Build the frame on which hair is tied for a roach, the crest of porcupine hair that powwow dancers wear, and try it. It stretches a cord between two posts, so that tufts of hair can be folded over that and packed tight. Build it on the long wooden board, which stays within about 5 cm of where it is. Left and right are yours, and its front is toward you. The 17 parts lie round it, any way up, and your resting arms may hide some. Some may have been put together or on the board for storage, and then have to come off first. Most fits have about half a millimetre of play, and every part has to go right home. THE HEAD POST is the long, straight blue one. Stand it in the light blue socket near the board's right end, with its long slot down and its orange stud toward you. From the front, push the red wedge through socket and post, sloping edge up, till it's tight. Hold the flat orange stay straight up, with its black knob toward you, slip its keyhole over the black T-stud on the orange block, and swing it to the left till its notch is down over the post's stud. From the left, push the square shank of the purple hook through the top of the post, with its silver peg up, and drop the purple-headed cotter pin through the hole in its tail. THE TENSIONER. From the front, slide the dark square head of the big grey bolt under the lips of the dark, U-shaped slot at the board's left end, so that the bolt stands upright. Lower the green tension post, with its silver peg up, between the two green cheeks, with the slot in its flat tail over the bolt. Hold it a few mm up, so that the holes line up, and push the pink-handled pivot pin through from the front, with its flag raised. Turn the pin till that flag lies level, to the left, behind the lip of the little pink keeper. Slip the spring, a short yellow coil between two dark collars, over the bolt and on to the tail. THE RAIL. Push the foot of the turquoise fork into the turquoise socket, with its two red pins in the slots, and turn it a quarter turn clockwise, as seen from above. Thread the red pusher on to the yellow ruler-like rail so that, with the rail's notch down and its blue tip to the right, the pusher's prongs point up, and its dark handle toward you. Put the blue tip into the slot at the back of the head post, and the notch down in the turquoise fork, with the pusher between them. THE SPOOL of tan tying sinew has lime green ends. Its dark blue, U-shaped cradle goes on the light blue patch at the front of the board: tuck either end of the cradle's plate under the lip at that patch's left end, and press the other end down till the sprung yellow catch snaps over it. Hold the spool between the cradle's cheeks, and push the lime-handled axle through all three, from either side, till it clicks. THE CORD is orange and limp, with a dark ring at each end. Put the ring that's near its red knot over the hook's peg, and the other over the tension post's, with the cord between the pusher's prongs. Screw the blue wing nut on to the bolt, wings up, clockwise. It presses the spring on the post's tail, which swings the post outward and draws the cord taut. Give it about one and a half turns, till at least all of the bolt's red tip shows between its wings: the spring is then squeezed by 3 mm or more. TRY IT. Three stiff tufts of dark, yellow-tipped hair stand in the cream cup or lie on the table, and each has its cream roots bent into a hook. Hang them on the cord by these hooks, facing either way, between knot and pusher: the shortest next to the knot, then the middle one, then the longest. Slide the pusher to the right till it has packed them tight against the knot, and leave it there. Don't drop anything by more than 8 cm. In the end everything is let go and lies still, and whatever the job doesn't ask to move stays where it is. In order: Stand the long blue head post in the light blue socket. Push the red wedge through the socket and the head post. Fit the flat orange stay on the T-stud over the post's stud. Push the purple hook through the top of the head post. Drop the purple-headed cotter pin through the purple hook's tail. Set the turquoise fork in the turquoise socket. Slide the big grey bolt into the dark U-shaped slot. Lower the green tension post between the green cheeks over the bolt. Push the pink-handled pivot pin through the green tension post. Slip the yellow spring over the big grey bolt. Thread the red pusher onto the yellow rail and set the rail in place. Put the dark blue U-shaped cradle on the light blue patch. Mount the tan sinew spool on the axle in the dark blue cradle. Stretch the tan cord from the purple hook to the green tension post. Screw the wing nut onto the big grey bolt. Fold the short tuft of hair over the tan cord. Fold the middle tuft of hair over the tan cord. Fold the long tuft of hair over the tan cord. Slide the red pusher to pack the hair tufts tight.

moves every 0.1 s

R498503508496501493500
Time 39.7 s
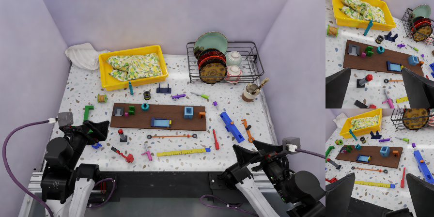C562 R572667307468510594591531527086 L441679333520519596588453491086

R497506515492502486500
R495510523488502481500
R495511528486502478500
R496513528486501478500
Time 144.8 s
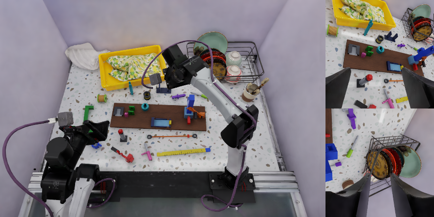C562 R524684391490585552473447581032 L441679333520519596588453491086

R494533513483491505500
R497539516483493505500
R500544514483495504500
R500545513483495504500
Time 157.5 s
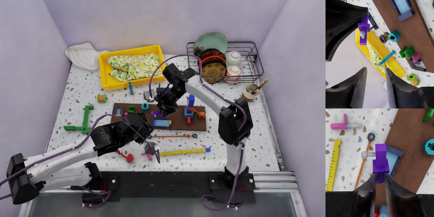C562 R500711355438574473467507594013 L481696347545566561444574461032

L516489507509504505500
L513491505507503504500
L512491504506503503500
L510492504505502502500
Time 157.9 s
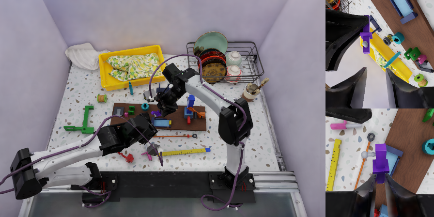C562 R500711355438574473467507594012 L485698347544566561439572467032

L510491504504502502500
L510492503504502502500
L509492503504502502500
L507491503504501501500
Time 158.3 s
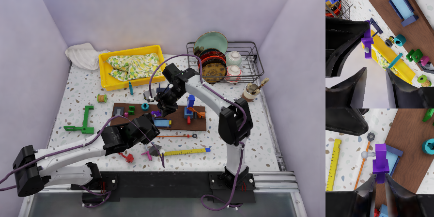C562 R500711355439574473467507594012 L487699347544566561436570469032

L504490503503500500500
L503489503503500499500
L502489503503500499500
L502489503503500499500
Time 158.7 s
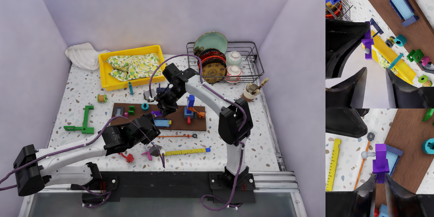C562 R500711355439574473467507594012 L488699347544566561436570470032

L502489503
L502490503
L501493502
L500497501
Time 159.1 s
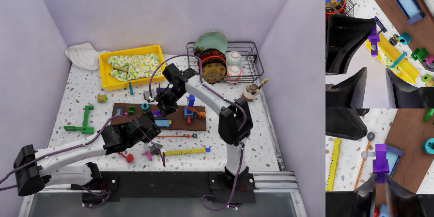C562 R500711355439574473467507594012 L488696348544564563436572471032

hold
hold
hold
L509502504501498496500
L515504508502497493500
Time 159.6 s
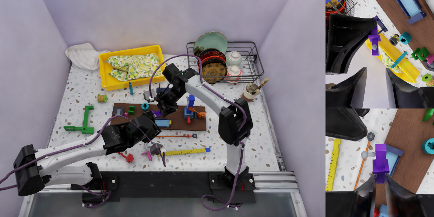C562 R500711355439574473467507594012 L489696348545563563437572472032

L517505509502497492500
L514510510501497494500
L509513508500497496500
L505517507499497498500
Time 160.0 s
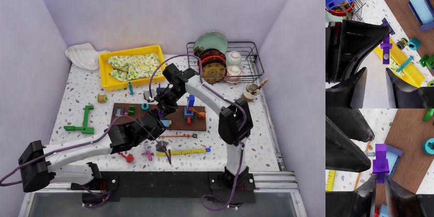C562 R500711355439574473467507594012 L494696351547559566441576474032

L502518505498498499500
L499519504497498500500
L497520503497498501500
L495524503496498503500
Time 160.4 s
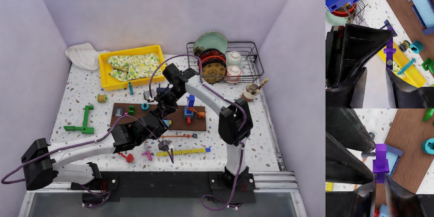C562 R501711356439574473467507594012 L497696352548557566442578475032

L494526504495498504500
L493526504495498504500
R498498498 L492524503495498504500
R498497496 L493522501496498503500
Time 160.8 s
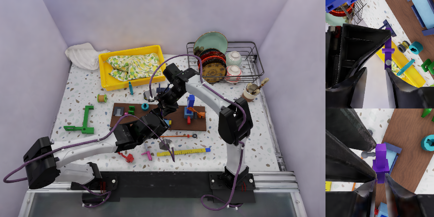C562 R501712357439575474468507595012 L497698354547558567442577474032

R498496496 L492521499496499503500
R498496496 L493521499496499503500
R498496497 L493521499496499503500
R498496496 L493520499496499504500
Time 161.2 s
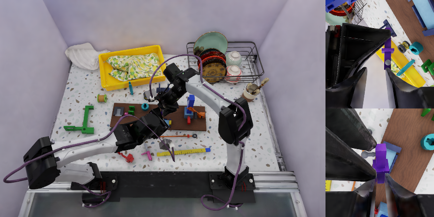C562 R502712357440576475469507595012 L497698354547557567443578474031

R497496496 L493520498495499504500
R497496495 L494517498496499504500
R496495495498499503490 L495512498496500503500
R495495495498499503490 L496509497497500502500
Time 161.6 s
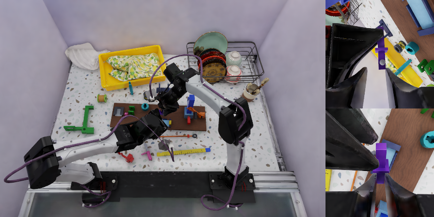C562 R502713358440576476469506595012 L495701354545559567441576472031

R495494495498499503490 L497508498497500502500
R495494495499499503490 L499506497
R495494495499499503490 L499506497
R495495495499499503490 L498506498
R495495495499499503490 L499506498
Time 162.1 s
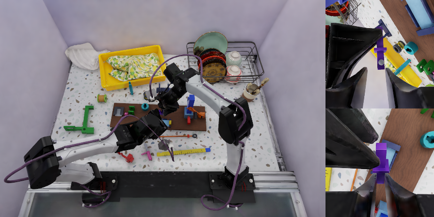C562 R502713358440576476469506595012 L495701354545560566442576472031

R496495495499499503490 L499505498
R495494496499499503490 L498505498
R495494496499499503490 L498505498
R495494496 L498504498
R496494497 L498504498
R496494497 L498504498
R496494497 L498504498
R496494497 L498504498
R496494497 L498504498
R496494497 L498504498
R496494497 L498504498
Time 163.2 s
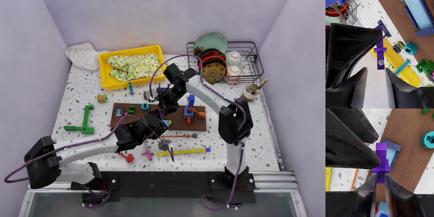C562 R502713357440576475469507595012 L495701354545560566441576471031

R496494497 L498504498499500502469
R496494497 L499504498499500502469
R496494497 L501501500500501500480
R496495497 L506494502502501498500
